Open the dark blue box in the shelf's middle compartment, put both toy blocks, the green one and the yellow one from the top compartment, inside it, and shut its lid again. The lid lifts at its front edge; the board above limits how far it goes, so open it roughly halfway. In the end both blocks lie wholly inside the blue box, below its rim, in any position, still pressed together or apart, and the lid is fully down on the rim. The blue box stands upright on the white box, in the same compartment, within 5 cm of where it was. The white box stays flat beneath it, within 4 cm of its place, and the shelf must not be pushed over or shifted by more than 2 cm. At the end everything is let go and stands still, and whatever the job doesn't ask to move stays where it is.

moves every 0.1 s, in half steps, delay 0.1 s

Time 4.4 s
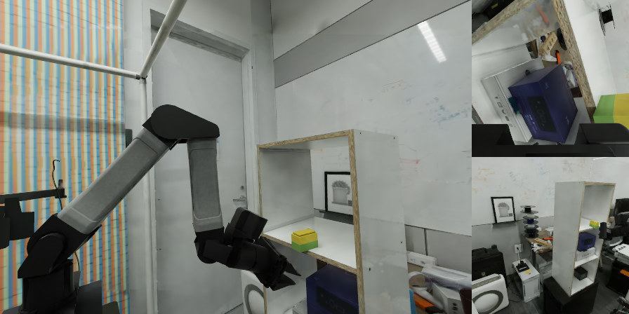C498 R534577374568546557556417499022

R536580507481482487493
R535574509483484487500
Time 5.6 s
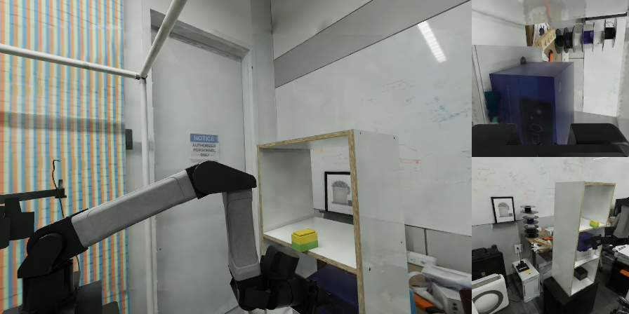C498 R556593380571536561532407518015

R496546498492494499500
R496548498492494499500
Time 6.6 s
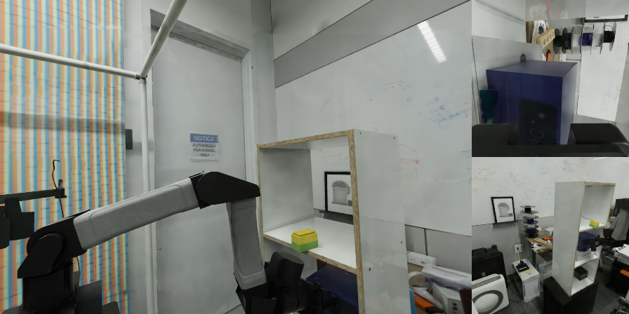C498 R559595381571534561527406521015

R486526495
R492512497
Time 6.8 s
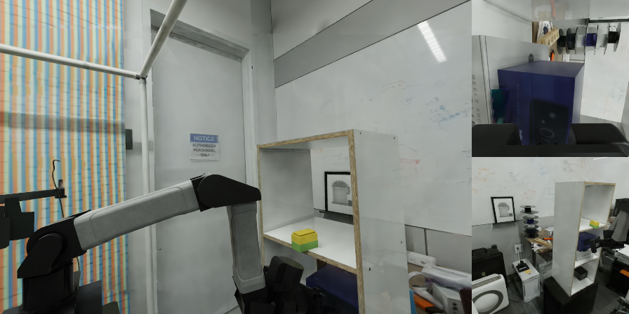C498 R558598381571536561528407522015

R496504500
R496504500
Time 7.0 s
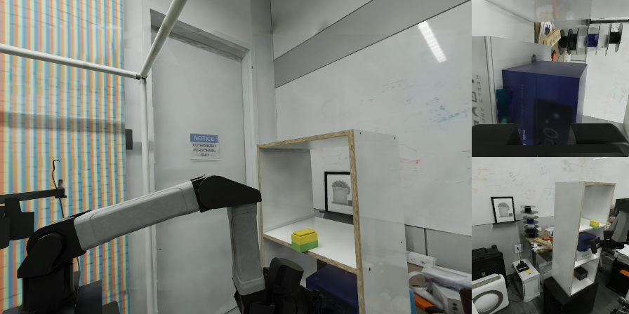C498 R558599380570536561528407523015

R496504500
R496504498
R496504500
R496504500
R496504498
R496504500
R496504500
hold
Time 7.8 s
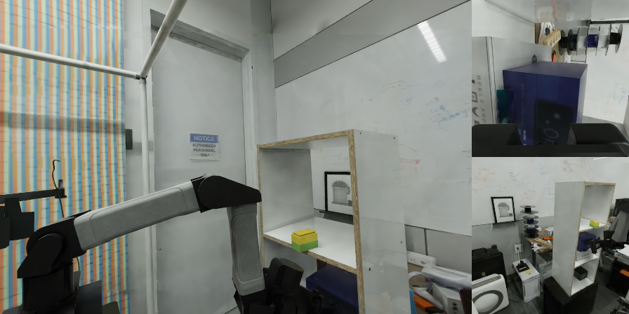C498 R557599380570537561529407523015

hold
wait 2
R508490503500500496485
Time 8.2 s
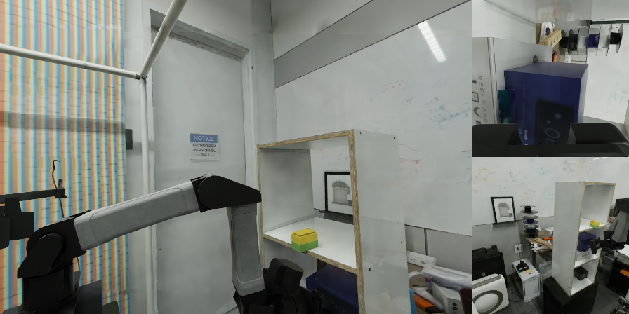C498 R557599380570537561529407523015

R516480503503500492485
R520474505503500490500
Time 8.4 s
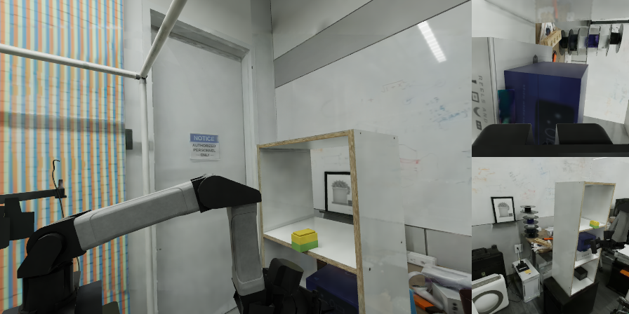C498 R557599380570537561529407523001

R526470506503500488500
R528470506503500490500
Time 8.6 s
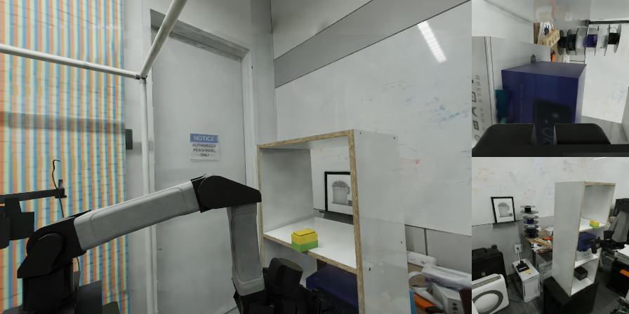C498 R557598380570536561528407523000

R529466508503500488500
R529466508503500488500
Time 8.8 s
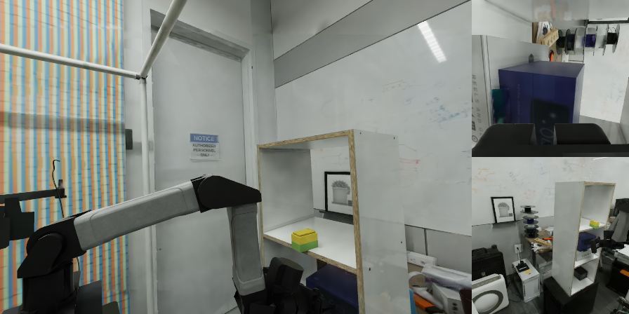C498 R558598381571535561527406522000

R527468508503500488500
R527468508503500490500
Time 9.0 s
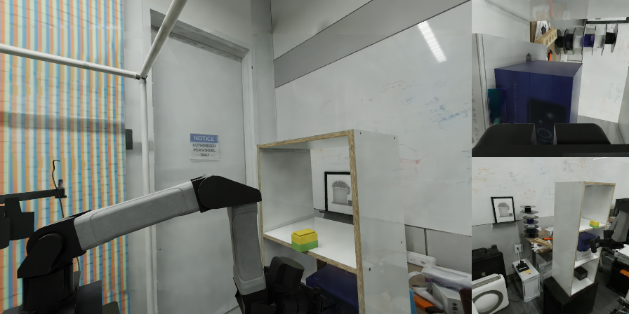C498 R559597381571534562526406522000

R528468506503500490500
R526468506503500490500
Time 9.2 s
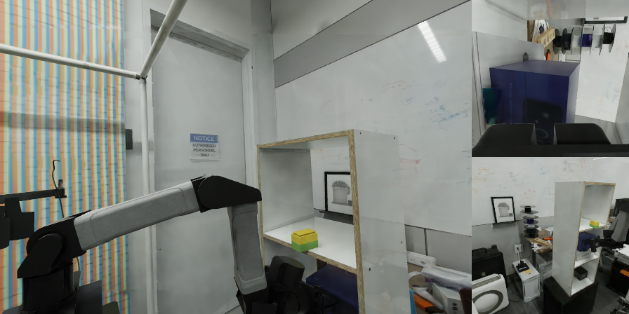C498 R560596381572533562525406522000

R528468506503500490500
R527468508503500490500
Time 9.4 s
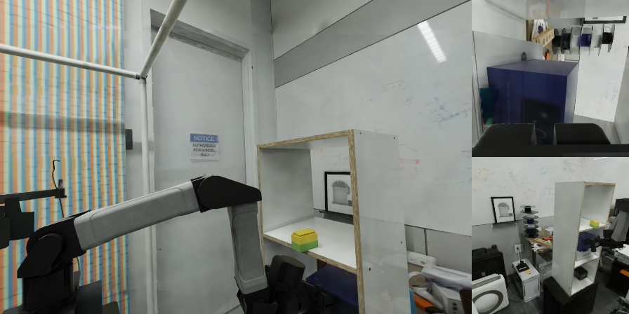C498 R560596381572532562524405522000

R527466508503500490500
R528468506503500490500
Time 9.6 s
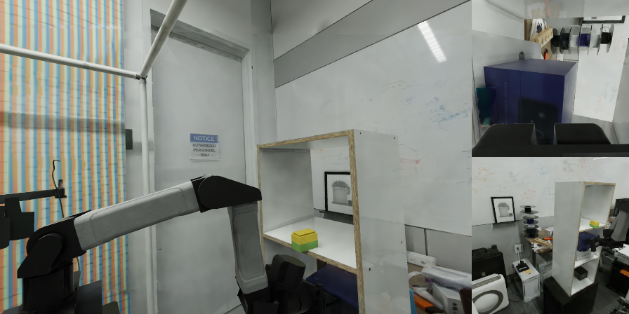C498 R561595381572532562523405522000

R527466508503500488500
R529464508503500488500
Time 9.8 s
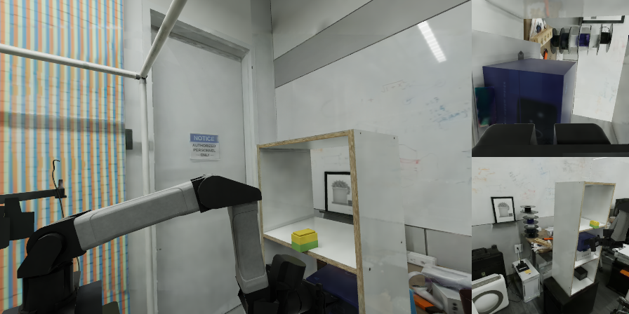C498 R561595381572531562523405521000

R529466508503500490500
R527466508503500488500
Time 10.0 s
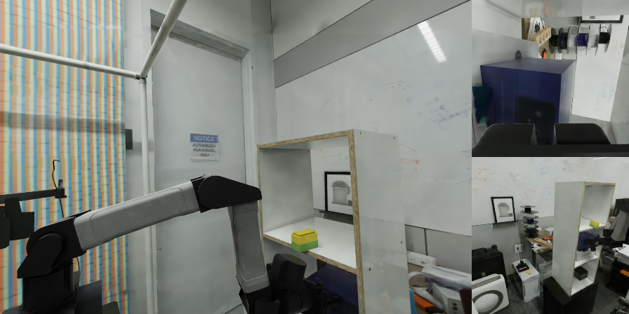C498 R562594382572531562522405521000

R529464508503500488500
R531456512507502484500
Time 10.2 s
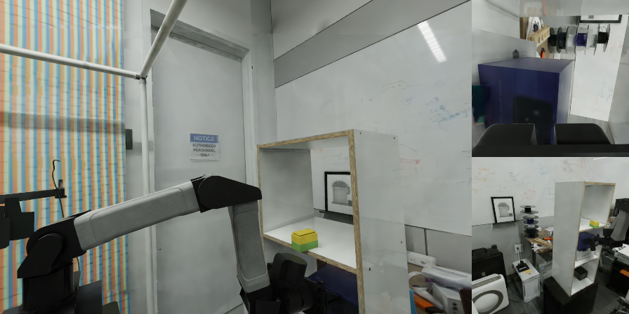C498 R562593382573530562521405521000

R535444517512502479500
R535438521516504477500
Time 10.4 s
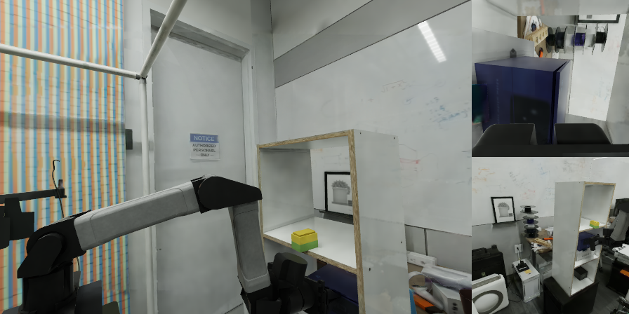C498 R563592382573527562519404520000

R535436521518504479500
R533438520520506479500
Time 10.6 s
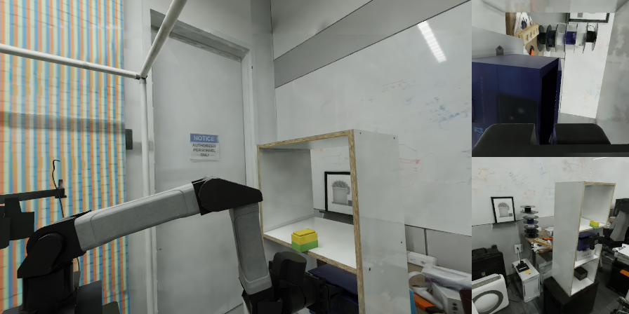C498 R565588383575521563513402517000

R532440526520506479500
R524456522515504487500
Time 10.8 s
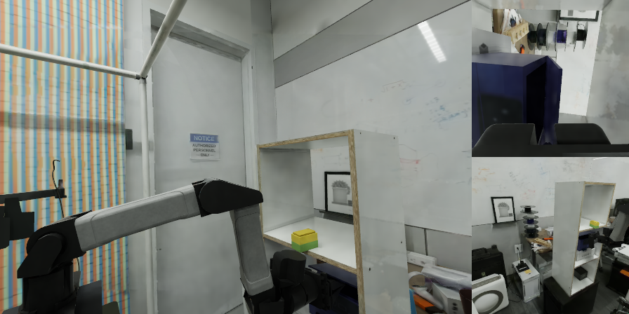C498 R567585383576514563508401513000

R517470517509504493500
R515474515506502494500
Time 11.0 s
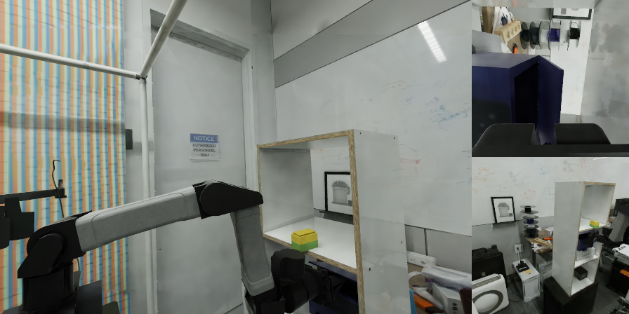C498 R568583384577511563506401510000

R513474513505502492500
R513474513505502492500
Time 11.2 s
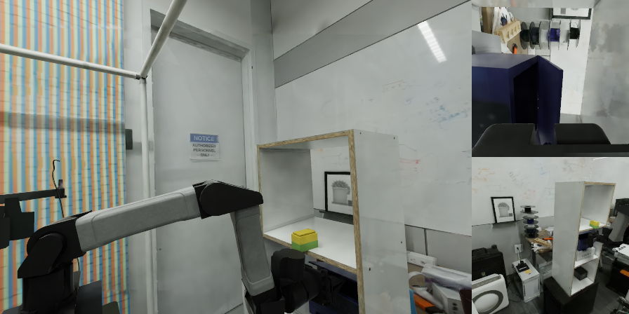C498 R568583384577511563507401510000

R513474513505502492500
R511478513504502494500
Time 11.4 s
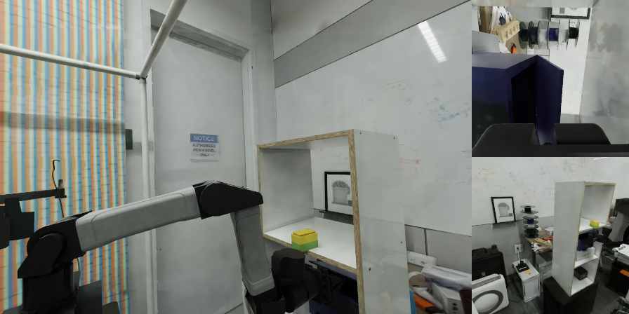C498 R568582384578510562505401509000

R507486509
R504494504
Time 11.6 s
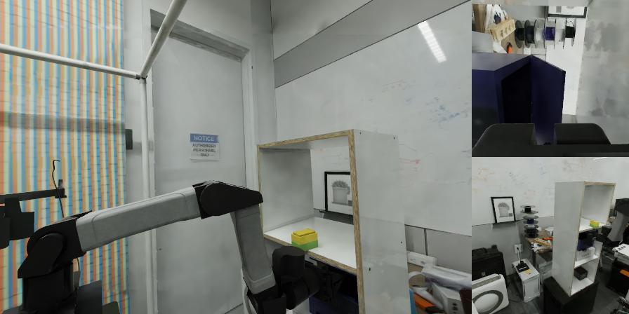C498 R569581385578508562504400508000

hold
hold
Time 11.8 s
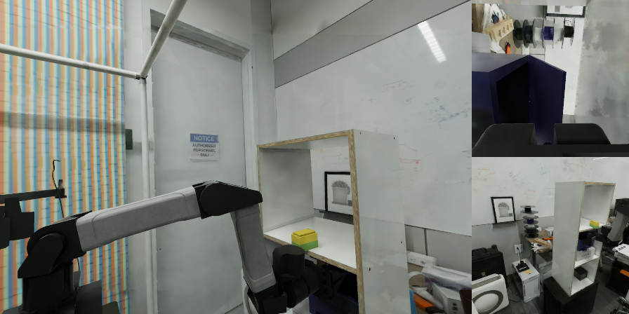C498 R570580386578507562503400507000

hold
R480524495497500508500
R463546489495500514500
R445550484495500512500
R435548479497500510500
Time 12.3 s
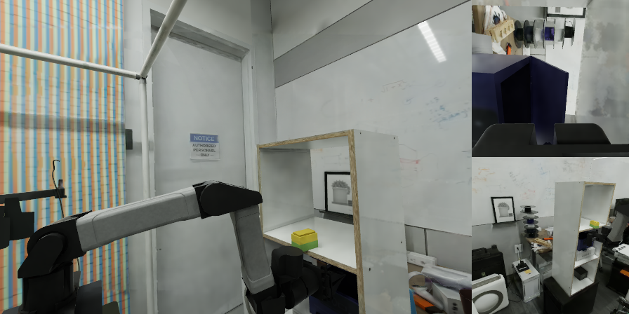C498 R567582385578508562504400508000

R431514459499502518514
R426490440500502532510
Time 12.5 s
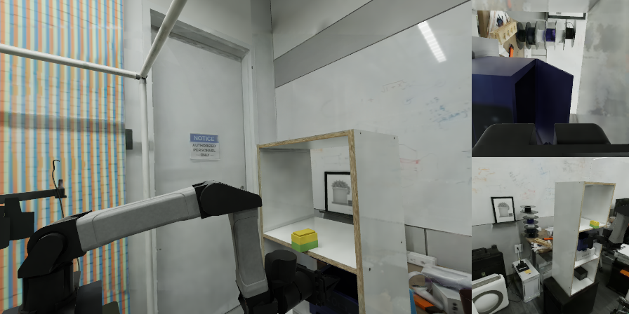C498 R562584384578509562506400508000

R429468433505504536517
R451430434512508529500
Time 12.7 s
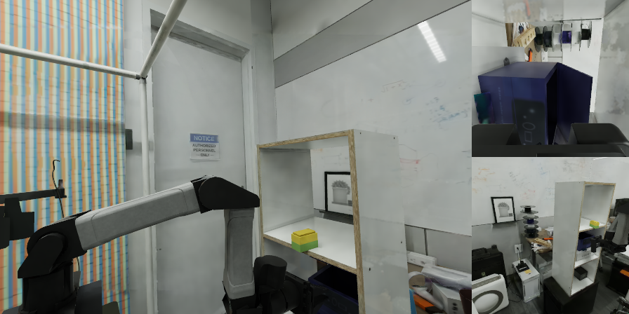C498 R553589380576521561519402510014

R473432452513506519505
R463452459516506525504
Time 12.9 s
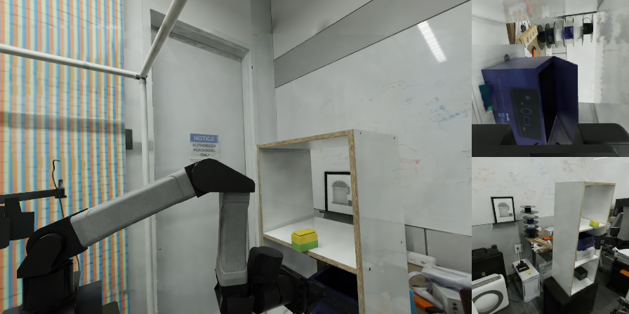C498 R550584375577524559525403506019

R449464460520508534505
R441458458525512538509
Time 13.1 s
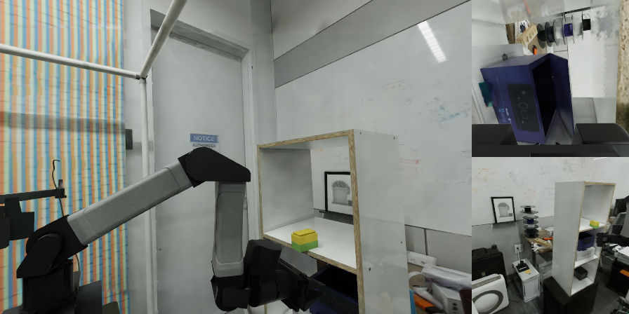C498 R547582372576528558533405503021

R449440458527516536505
R455432465529518536508
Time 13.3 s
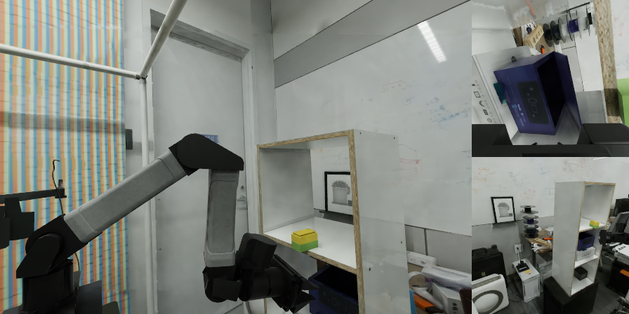C498 R542581369575534557543410497027

R456432467532520534505
R458432475534522533508
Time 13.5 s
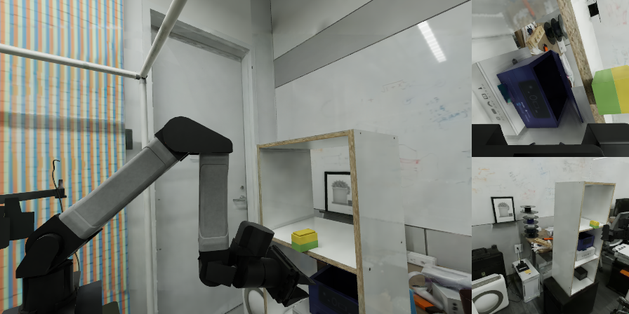C498 R539576367574538556552415489031

R455436481534524533505
R456434493536524533507
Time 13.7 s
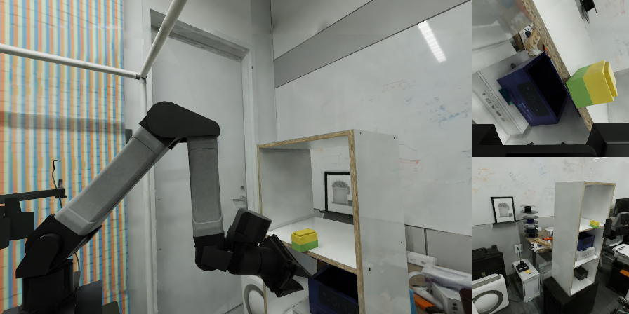C498 R536571366573540555558421480036

R458432499538526531500
R460430503540528527507
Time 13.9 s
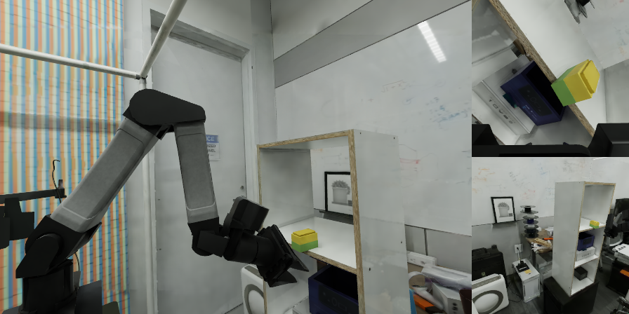C498 R534567366573542554563429470040

R455434511540530529500
R451442512540528531506
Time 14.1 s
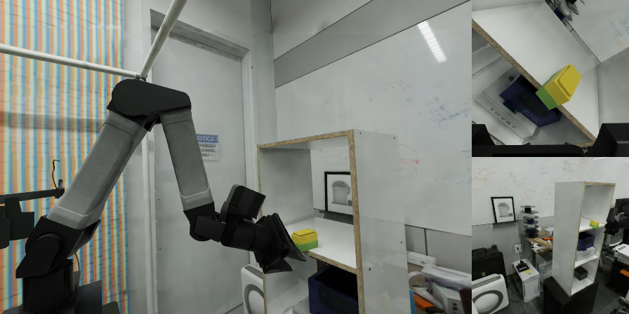C498 R532561366574541553565436459044

R449442510540530529500
R457440509540530527507
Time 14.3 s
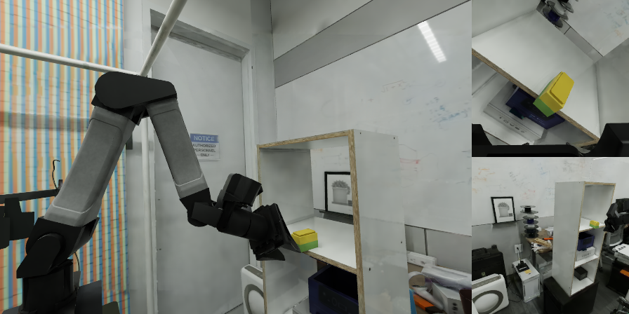C498 R529556368574542553567445450047

R461442509542530527505
R477446510542530523506
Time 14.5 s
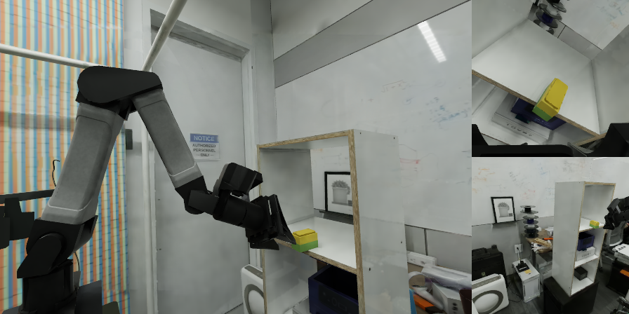C498 R527551370575542552566455440051

R493444514545530521500
R503468512539526521505
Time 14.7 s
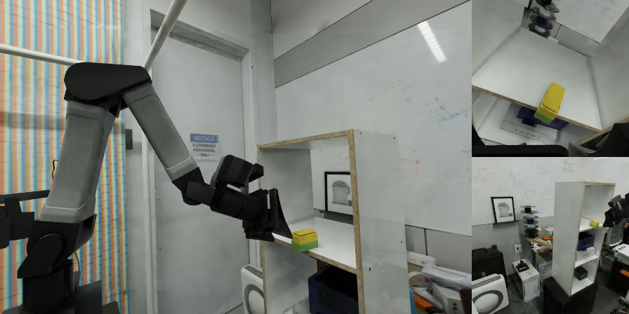C498 R526548371576542551564466432054

R511480511533522516500
R510494507527518514500
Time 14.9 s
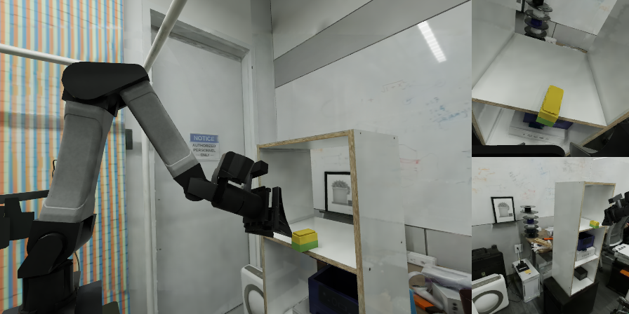C498 R526547372577541550561476425056

R504508504521514516500
R500514502515510513500
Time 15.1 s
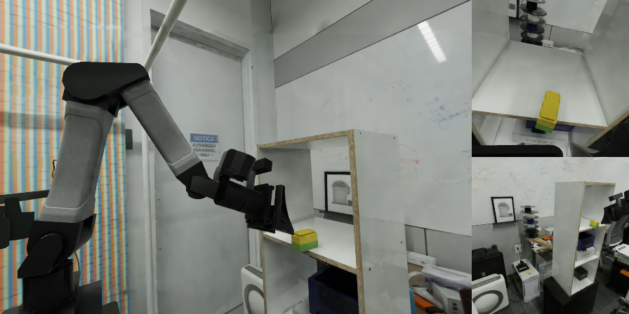C498 R527546373577540549559483421057

R506508502515512511500
R512500505519514509500
